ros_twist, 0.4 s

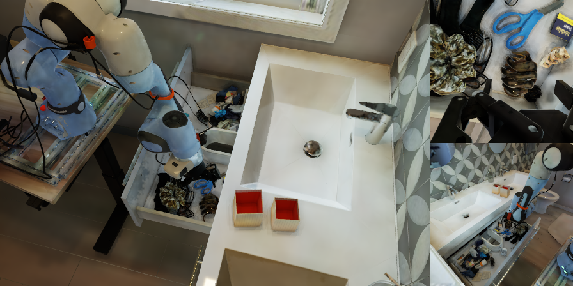R 535 -44 -164, 23 -3 -97, 85 49 18, 88. Camera 790 -544 930, -22 52 -82, 92 39 0

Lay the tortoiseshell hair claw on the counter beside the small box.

twist: {linear: {x: 0.004, y: -0.001, z: -0.018}, angular: {x: 0.00, y: 0.01, z: 0.00}}
gripper: {position: 0.088}
